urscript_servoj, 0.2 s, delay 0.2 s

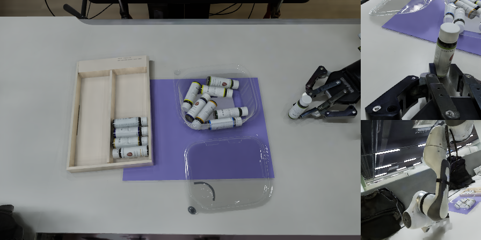R joints 23 61 21 -90 -74 93 -29, 552 197 24, 31 -83 -47, -93 -36 3, 21. Camera 836 -81 553, -44 0 -90, 1 100 -1
servoj([0.4072, 1.0604, 0.3630, -1.5733, -1.2942, 1.6299, -0.5000])
rq_move(191)

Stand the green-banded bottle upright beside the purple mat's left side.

servoj([0.4208, 1.0789, 0.3504, -1.5497, -1.3153, 1.6324, -0.4763])
rq_move(254)
